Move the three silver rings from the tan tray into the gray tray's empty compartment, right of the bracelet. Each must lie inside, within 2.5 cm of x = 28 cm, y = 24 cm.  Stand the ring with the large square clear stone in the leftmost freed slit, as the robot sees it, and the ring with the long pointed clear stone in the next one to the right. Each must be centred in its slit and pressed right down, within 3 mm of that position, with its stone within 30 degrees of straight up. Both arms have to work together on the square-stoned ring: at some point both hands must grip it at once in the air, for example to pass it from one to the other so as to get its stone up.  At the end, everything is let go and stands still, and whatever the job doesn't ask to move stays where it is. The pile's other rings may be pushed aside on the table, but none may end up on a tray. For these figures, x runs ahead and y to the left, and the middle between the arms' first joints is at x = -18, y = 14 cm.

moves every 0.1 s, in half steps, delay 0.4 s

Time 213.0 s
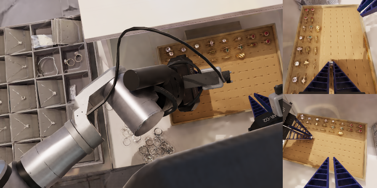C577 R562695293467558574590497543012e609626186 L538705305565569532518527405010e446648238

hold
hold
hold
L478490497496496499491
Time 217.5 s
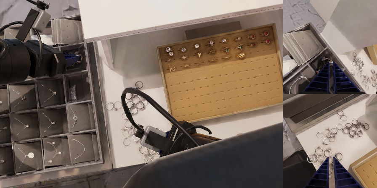C577 R507714270450582527538493592012e592654213 L462700319560571536577460451011e419637231

hold
L496486499
L494474498
L494476498
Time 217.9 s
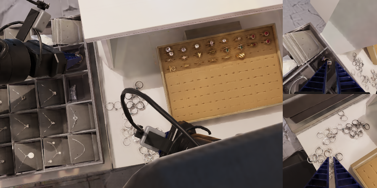C577 R507714270450582527538493592012e593654214 L462700319560571536577460451021e419637231

L497482497
L497484497
Re506502514 L497486497
Re506502514 L497488497
L497488497
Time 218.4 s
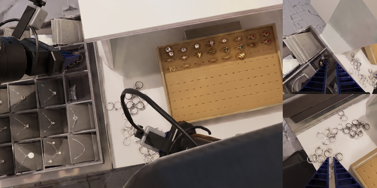C577 R507714270450582527538493592012e593654214 L462696318560571536577460451021e418636231

L497488497
L499490498
L499492498
L499496498
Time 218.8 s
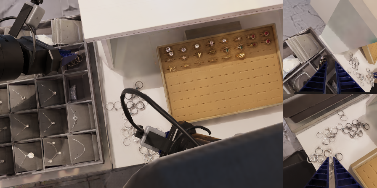C577 R507714270450582527538493592012e594654216 L461693318560571536577460451021e417635230

hold
hold
hold
R495510503492502500500
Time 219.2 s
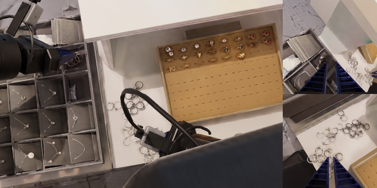C577 R507714270450582527538493592012e594654216 L461692318560571536577460451021e416634230

R490520505481506500500
R491520510481506500500
R493518508485506502500
R496512505489504501500
R499508504492504500500e501502523
R499504502e505500518
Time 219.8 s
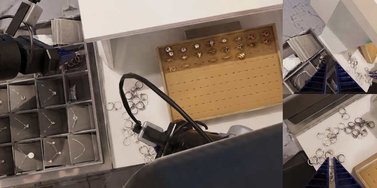C577 R506716270450584521540500592012e592656219 L461692318560571536577460451021e416634230

hold
hold
hold
hold
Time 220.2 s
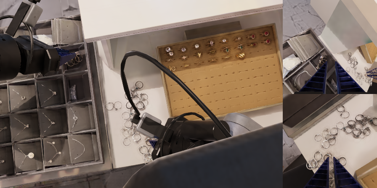C577 R505718271450585517543507590012e590657223 L461692318560571536577460451021e416634230

hold
R500500500500500500489
R500500500500500500489
hold
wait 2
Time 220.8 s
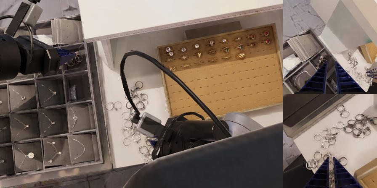C577 R505718271450585516543508590003e591657224 L461692318560571536577460451021e416634230

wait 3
R500490500
R501480498
R507464498
R513454498
R511470499
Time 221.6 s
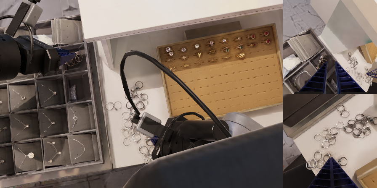C577 R505718271451585516543508590002e591657224 L461692318560571536577460451021e416634230

R502488501
hold
hold
hold
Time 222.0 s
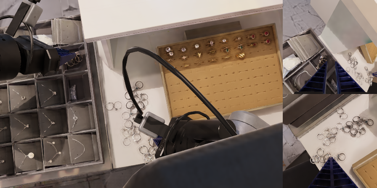C577 R507712270451585516542508590002e592656224 L461692318560571536577460451021e416634229

R498488508506498506500 L515496484499500498500
R495480511513494512500 L530492470497502495500
R493476515516492515500 L543492457498506493500
R493474515518492518500 L549490450498506493500
R495474515518492518500 L547490449498504493500
R496476513516492517500 L548490452499506491500
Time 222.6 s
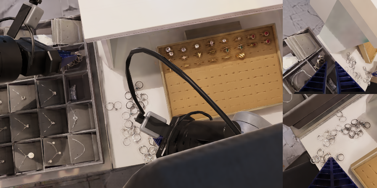C577 R506710271448583518541506591002e594655223 L463691315561571535577458451021e415634228

R493474517518492518500 L549490448497508491500
R495474515518494516500 L548490452497508489500
R496476513516494515500 L547490449496510486500
R493474515518492518500 L550490446493512483500
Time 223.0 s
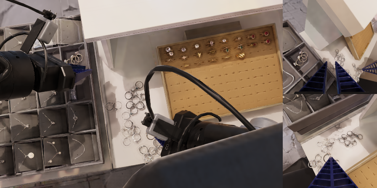C577 R505705274436573524535500594002e601652221 L472689306566568532573453449021e414637222

R495478515516492515500 L549488450495512484500e516524482
R498482514515494513500 L543490457495510484500e520524483
R496482511515494513500 L536492463496508484500
R497486510511494512500 L530494471495508488500
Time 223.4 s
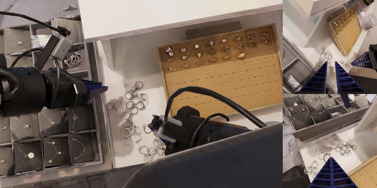C577 R503699277426561529531492595002e608647220 L481687295574563525565445447021e414639217

R498490508508496509500 L526496477497506491500
R498490508508496507500 L522496482499506491500
R499496502 L512498487499504496500
R499496502503498503500 L511504493499502498500
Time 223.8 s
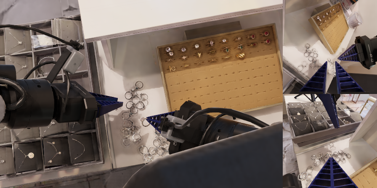C577 R502694280419549532527484595002e613644223 L490685287582555518554437445021e417643214

R497494503503498503500 L513506491
R499496504505498504500 L515508492
R499496504 L514506494499502498500
R499498502503498503500 L514504494
